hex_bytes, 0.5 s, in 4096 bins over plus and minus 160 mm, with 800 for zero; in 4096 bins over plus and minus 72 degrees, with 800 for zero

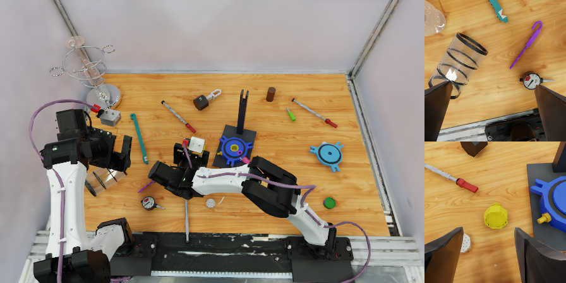R -78 876 469, 21 23 95, 96 11 -24, 60. L -311 757 387, 16 82 55, 96 -1 -27, 93. Camera 962, -2 86 50, 100 2 0

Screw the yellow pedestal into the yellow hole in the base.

75C7988757EB81A80A59D800800800800800800000
